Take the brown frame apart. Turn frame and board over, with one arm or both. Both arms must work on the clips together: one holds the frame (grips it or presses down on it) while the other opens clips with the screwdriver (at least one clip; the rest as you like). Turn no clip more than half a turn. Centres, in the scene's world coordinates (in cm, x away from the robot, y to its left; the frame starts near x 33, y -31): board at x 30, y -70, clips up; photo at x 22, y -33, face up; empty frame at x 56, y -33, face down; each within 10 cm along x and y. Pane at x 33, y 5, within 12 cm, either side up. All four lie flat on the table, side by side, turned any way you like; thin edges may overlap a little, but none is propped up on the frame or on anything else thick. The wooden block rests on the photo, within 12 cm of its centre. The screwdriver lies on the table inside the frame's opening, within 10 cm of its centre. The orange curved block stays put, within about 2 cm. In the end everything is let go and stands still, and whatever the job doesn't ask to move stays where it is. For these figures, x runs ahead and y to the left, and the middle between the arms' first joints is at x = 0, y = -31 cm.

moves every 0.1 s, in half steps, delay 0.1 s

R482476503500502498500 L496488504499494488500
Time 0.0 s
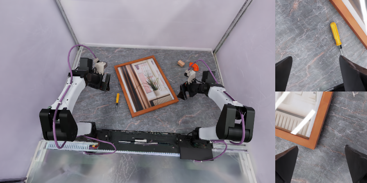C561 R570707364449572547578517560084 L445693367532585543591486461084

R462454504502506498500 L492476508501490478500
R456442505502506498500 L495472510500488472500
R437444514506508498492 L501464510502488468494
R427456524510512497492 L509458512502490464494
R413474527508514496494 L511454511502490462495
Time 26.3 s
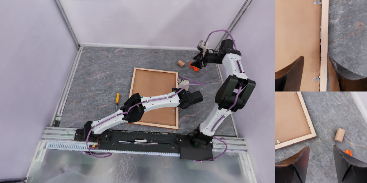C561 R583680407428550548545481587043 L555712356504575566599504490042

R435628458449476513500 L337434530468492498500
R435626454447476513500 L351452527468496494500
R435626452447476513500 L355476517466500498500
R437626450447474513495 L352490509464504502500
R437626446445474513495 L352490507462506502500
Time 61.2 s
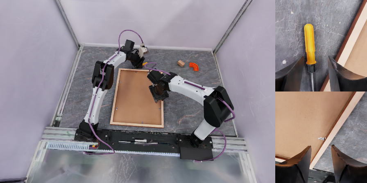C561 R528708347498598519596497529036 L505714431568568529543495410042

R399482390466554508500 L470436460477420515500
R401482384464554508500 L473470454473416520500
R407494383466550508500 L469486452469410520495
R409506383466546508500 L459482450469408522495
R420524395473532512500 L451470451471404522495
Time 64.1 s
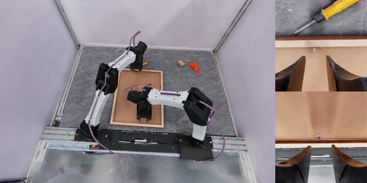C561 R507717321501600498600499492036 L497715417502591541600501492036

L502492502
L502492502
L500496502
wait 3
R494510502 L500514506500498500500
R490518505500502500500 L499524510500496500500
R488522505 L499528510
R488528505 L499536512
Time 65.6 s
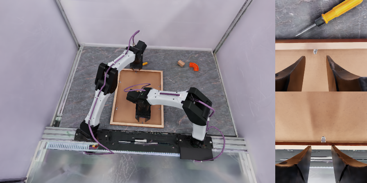C561 R505718322499600500600501492036 L497715419503590544600500493036

R506548498498502494500 L498562500494496502500
R508546498496502494500 L498558500494496502500
R510542495496502492500 L498552500
R514540493496502492500 L498554498494498502500
R516540493496502492500 L498554498494498504500
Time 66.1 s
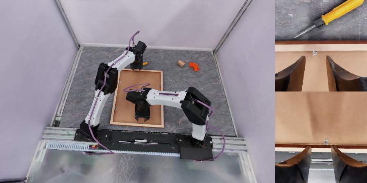C561 R504719322498600500600502492036 L497716419504590544600499493036

R516538493496502492500 L498554496494498504500
R516538493496502492500 L498550498494498504500
R514532493496502492500 L498548496494498504500
R510522495498502494500 L498542496494500504500
R504508500 L498526496
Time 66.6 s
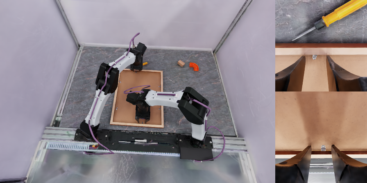C561 R505723321501600498600499491036 L497720419503590543600500494036

R502504500 L498518496
R504504500 L498518496
R504504500 L498518496
R504504500 L498518496
R504504500 L498518496
R504504500 L498518496
R504502500 L498518496
R504504500500500498464 L498518496498500502464
R502504500500500498464 L498518496498500502464
R502504500500500498477 L494518496496500504477
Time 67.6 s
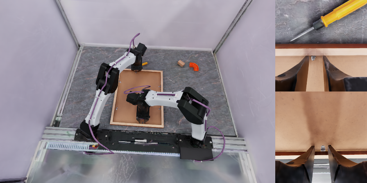C561 R505723321501600498600499490015 L498720419504590543600499494012

R500500502500498500494 L486518497496498506500
R500500502500498500494 L486518497496498506500
R500500502500498500494 L486518497496498506500
R498500502500464500494 L488518495496530506500
R496500502500430500494 L488518495496562506500
R492498502500400502494 L492518492496592506500
R492498502502382502494 L494516492496608506500
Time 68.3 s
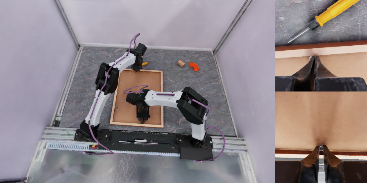C561 R505723321501600498599499510007 L499720419511590542597499477000

R492498500502372502494 L498516492498616506500
R492500500502368502494 L502512494500622504500
R492500498502366502494 L500512494502624502500
R494500498502366500494 L500510494502626502500
R494500498500364500494 L502510492502626502500
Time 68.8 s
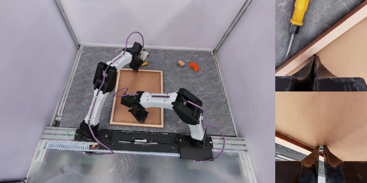C561 R504723320501600499574500567007 L498721418531591528569499428000

R494500498500364500494 L505512488502626500500
R496500498498400500494 L503512488500596500500
R498500500498434498494 L503512488500564498500
R498500502498464498514 L503512490500538498514
R498500502498480500508 L502512492500524498514
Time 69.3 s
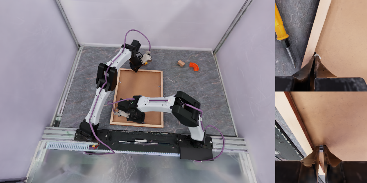C561 R504723319501600500524500597007 L499721417540591509522499403000

R498500504498486500507 L502510492498516498513
R498500502498490500500 L500510502502512498500
R498500500498494500500 L500510502502510498500
L502510502502508498500
L502508502
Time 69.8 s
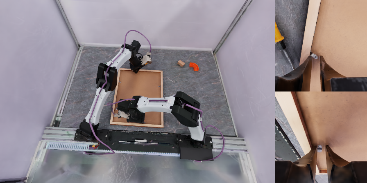C561 R504723320502600500517500599015 L498721416541591505515499401013

R498478500 L502482500
R498456502 L502454498
R523446519498498500505 L493430490498502502500
R542438538498496502505 L485404481498502504500
R561438556500494506511 L451402451499510522511
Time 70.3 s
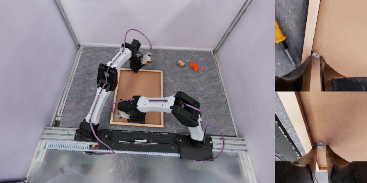C561 R506723320505600499515501599018 L498718417541591505513500401013

R576434568502494508508 L419416419494516540511
R584438567503492510511 L393426394493522555516
R582444563503488510506 L388408397499526556509
R576464558502488508506 L398426410505524548508
R571476554502488508500 L413456423508522540500
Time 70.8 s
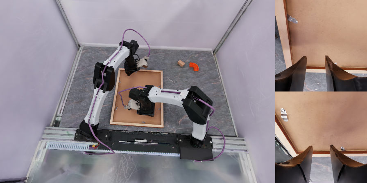C561 R521717332505600498513501599032 L483713406517599497503497400032

R563490548502490508500 L430498434508518530500
R555498549505490510500 L445524451509514521500
R528492540507492512500 L473506480513510511500
R504482530509494513500 L494478500516506503500
R487474521511496513500 L509452513518504497500
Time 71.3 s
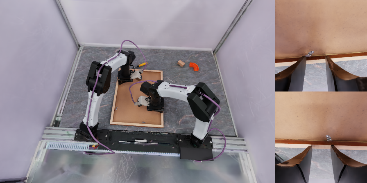C561 R535721339507600494510505599034 L469721393497600493494493400034

R485472515509498513500 L510448507514502495500
R487472513509500512500 L508446498510500495500
R487472511509500512500 L508446494508500498500
R488474509507502512500 L506450492508500498500
R490480507504502508500 L503464490
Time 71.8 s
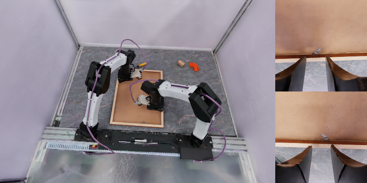C561 R534719340504600497508503600034 L470718396498600499493499400034

R494492502 L499482488
R496500500 L495500488
L493510490494498502500
L496510494
L498508498
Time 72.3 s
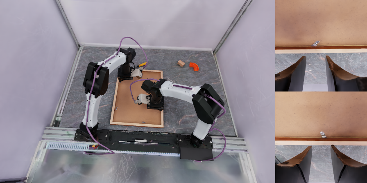C561 R533717341502600499508501600034 L470713394499600501492501400034

L500508500
L500508502
L500508502
L500508502
L500508502
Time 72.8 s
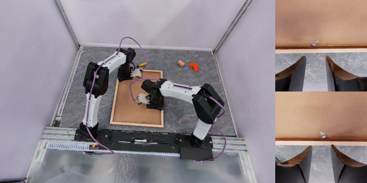C561 R533717341501600499508501600034 L470713394499600500492500400034

R502504498 L500508502
R504504498 L500508502
L500506502
L502504502
hold
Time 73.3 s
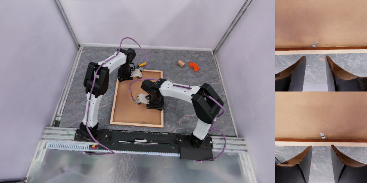C561 R533717341501600499508501600034 L470714394498600499492499400034

L502498502
L502498502
L502498502
R496512500 L502514506502496498500
R490520503 L498526508
R488524503 L498532508502494500500
R486524505 L498538502
R486520507504504504500 L496538500
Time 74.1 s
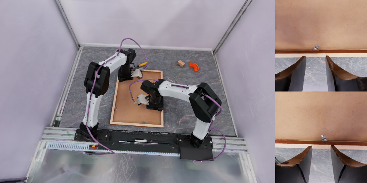C561 R533719341503600497508503600034 L471717395499600500493500400034

R486518507504504504500 L496534500498496500500
R488518505504502504500 L496526502
R492520502 L496526500
R494522500 L496526500
R496524498 L496528498
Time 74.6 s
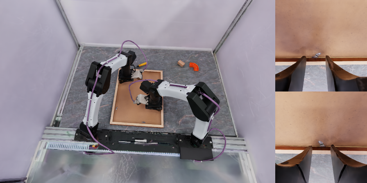C561 R532721342502600498509502600034 L471721395499600500495500400034

R500526496 L496526498
R502524494 L496522496
R502518494 L496514496
R502514494 L496514496
R502514494 L496514496
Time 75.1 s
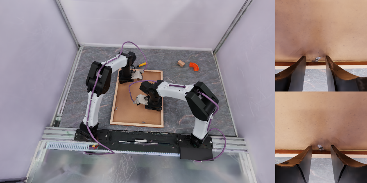C561 R531723342502600498509502600034 L471723395499600500495500400034

R504514494 L496514496
R504512494 L496512496
R504510494 L494512494
R504508494 L494512494
R504508494500500498467 L494512494498498500466
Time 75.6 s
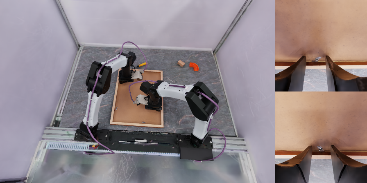C561 R531723342501600498509501600034 L471723395499600500495500400034

R504508494500500498467 L494512494498498500466
R503508490498500500478 L496512496498500500478
R504504492500498498490 L496512498500502500487
R504504492500498498490 L496512498500502500487
R504504492500498498490 L496512498500502500487
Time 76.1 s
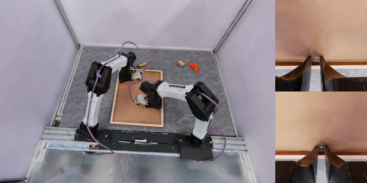C561 R531723342501600499510501599012 L470723395499600499496499400014

R504502492498536498490 L494512496498462500490
R504502492498572498490 L494510494498422500490
R504502494498604498490 L494510496498386500490
R502502496496624500490 L494510500498366500490
R504502496496632500493 L494512498496358500490
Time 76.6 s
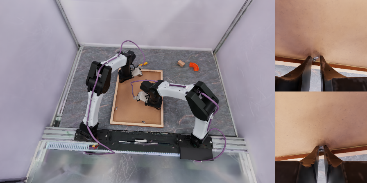C561 R531723343501600501544499590008 L470723396499600501536501407014

R504502494494636500493 L494512496496354500490
R504502492494638498493 L494512494496352500490
R503502490492638498494 L494512492494352500490
R503502490494638498494 L493512490494350500490
R503502488494638500494 L493512490492342498490
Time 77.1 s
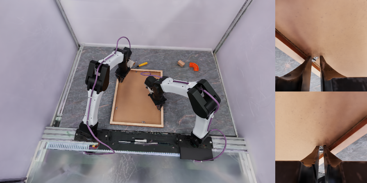C561 R533723344501600501592499539007 L469723397499600503588502453014

R503502488496600500494 L499514490492378498490
R501502488496564500494 L503514488494418498490
R497502488496532500514 L507514488494460498514
R497502488496516500508 L507514488494466498500
R497502486496510500507 L507514488494468498500
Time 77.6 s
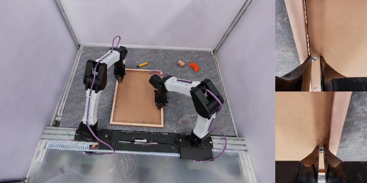C561 R533723344501600500600499490012 L468723397499600501600501498019

R500500500500500500500 L500500500500500500500
L500500500
hold
hold
hold
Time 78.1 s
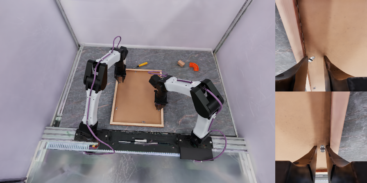C561 R533723344501600499599499488016 L469723397499600501600501497026

L502480500
L504458502
L521442515508498500500
L538428526516500499500
L559426547530500498500
L576430568542500495500
L580440569544498491500
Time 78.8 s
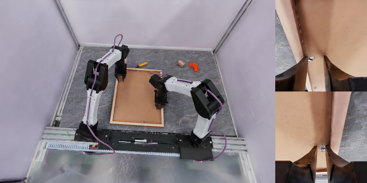C561 R533723344501600499599499489015 L470718397495600503600505495027

R500504498 L593444583549498489500
R496504498 L602446590555496485500
R492504498 L595446586551496485500
R488504499 L598448590549496483500
R486504501 L591452585541498484500
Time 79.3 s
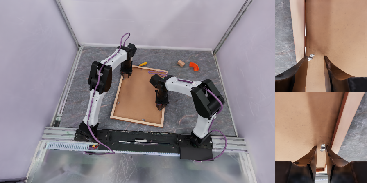C561 R535723343503600499599497489015 L480716405496598520600505495027

R488502503 L570472568529500490500
R488502503 L543492546518500499500
R488504501 L530498532512500503500
R488504501 L526492531510502503500
R488502503 L526484529510502503500
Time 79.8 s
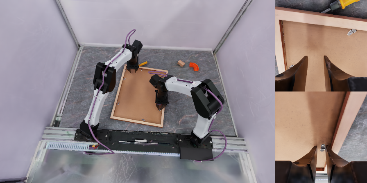C561 R535723343503600499599497489015 L492715415502595532600499496027

R488502503 L523484523508502504500
R488502503 L519486517506502504500
R488504503 L517490513506502506500
R488502503 L517490513506502506500
R488502503 L515488511506502506500
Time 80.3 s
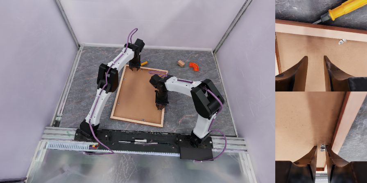C561 R535723343503600499599497489015 L495716418503594533600498496027

R488502503 L511484509506502506500
R488502503 L506482506506502506500
R488504503 L502482504506502506500
R488502503 L504482504506502504500
R488502501 L504482506508502504500
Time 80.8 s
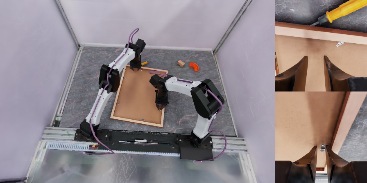C561 R535723343503600499599497489015 L496716418502595532600499496027

R488502503 L504482506508502504500
R488502503 L504484506506502502500
R488502503 L502484506
R488504503 L500486506
R488502503 L498492504
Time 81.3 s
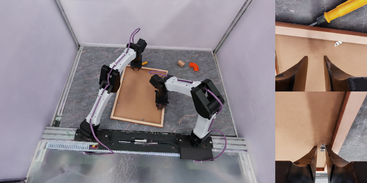C561 R535723343503600499599497489015 L497715419501594535600501496027

R488502503 L498494502
R488504503 L498494502
R488502503 L498494502
R488502503 L498494502
R488502503 L498494502
R488502503 L500494502
R488502503 L500496500
R488502503
R488502503
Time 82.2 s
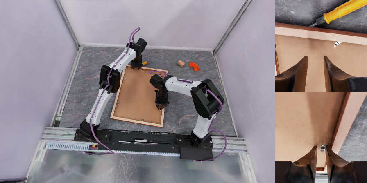C561 R535723343503600499599497489015 L497714419501593535600501496027

R488502503
R488502503 L516500503508506500506
R488502503 L535500508514512499506
R488502503 L547496515522516497507
R488502503 L561482522530518494500
R488502503 L553476521528514494500
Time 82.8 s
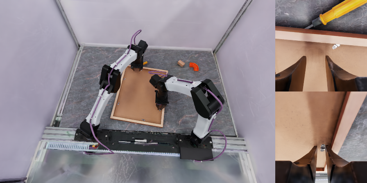C561 R535723343503600499599497489015 L499718419502593537600502491034

R488502503 L548474527528512494500
R488502503 L540478528526510494500
R488502503 L528484524520506495500
R488502503 L519492517516504497500
R488502503 L515494513512502495500
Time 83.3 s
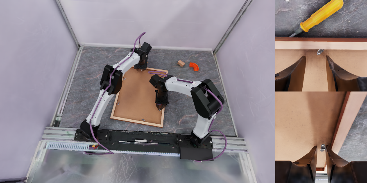C561 R535723343503600499599497489015 L506718421507588546599501484035

R488502503 L513498509510502497500
R488502503 L512498507510500497500
R488502503 L510502507508500498500
R488502503 L510508505508500498500
R488502503 L510508503
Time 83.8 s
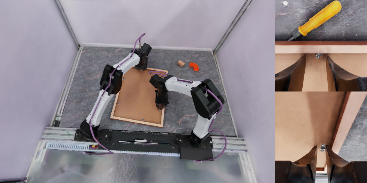C561 R535723343503600498599497489015 L506720422507587548599501484035

R488502503 L508508502
R488502503 L508506502
R490502503 L508508502
R490502503 L506508500
R490502503 L506508500
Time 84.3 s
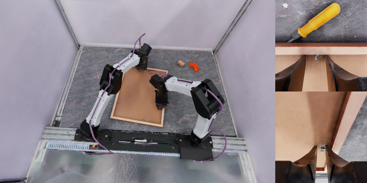C561 R535723343503600498599497489015 L507720423508586550599500484035

R490502503 L506508498
R490502503 L506508498
R490502503 L504508496
R490502503 L504508496
R490502503 L504506498
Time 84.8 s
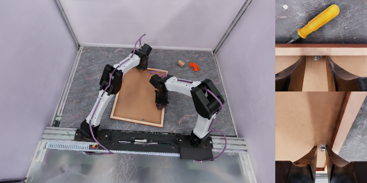C561 R535723343503600498599497489015 L507720423508585551599501484035

R490502503 L502506496
R490502503 L504506496
R490502503 L502506496
R490502503 L502506498498502500465
R490502503 L502506498498500500465
R490502503 L500506498498500500478
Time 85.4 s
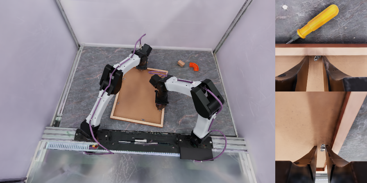C561 R535723343503600498599497489015 L507720423508585552599501483017

R492502502 L498506498496500500489
R492502502 L498506498496500500490
R492502502 L498506498498500500490
R490502501 L488506493494496500490
R490502499502496502500 L477508489492494500490
R490502497500492502500 L467510484490492501490
R490502495500490502500 L459510480488490503490
R490502495500486500500 L454512473486488503490
R490502493500486500500 L448512471482486503490
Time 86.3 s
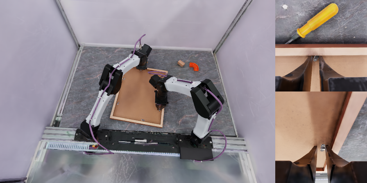C561 R534723343502600498600498491015 L507720423508585552599501484011

R492502494500486500500 L444512469482484503490
R496502494500486500500 L446510471482484503490
R496502496500488498500 L446510471482484503490
R500502496500490498500 L456508475486488505490
R502500496500492498500 L460504474486488505491
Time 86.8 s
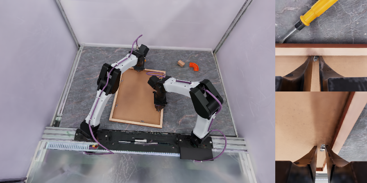C561 R532723342501600498600499497015 L502721421506587548599499488010

R504500498500492496500 L459502476488488505491
R504500496500490496500 L454504473486488505491
R504500496500490496500 L450504471486488505491
R504500496500490496500 L452504473484488507491
R504500498502492496500 L456504475486488507491
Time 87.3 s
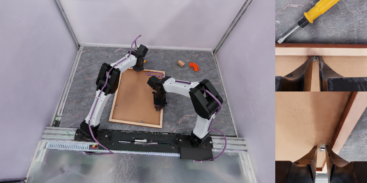C561 R532724341501600498600499499015 L501721420507587548599498490010

R506500500502494496500 L460504474486490507491
R506500500502496496500 L460504474486492507491
R506500500500496496500 L460504474487492509491
R506500500500496496500 L460504474487492509491
R506500500 L463504476487492509491
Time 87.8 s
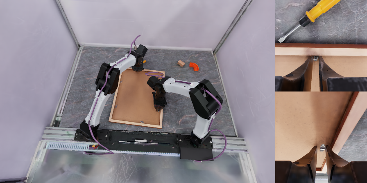C561 R532724341501600498600499501015 L501721420507588548600497491010

R508500500 L465504476487494509491
R510500499 L473504480490494509491
R510500501502498494500 L479504483492496508491
R512500501502498494500 L483502487494498506491
R512500501502498494500 L487504489494498506491
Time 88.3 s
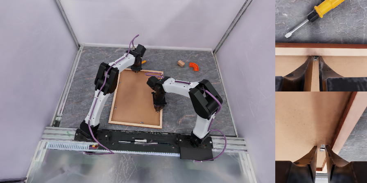C561 R531724341500600497600500502015 L497721418504590544600498494010

R514500503502500494500 L491502490496500504491
R514500503502500492500 L496502492
R514500503502500492500 L500502496
R514500503502500494500
R514500501502500494500
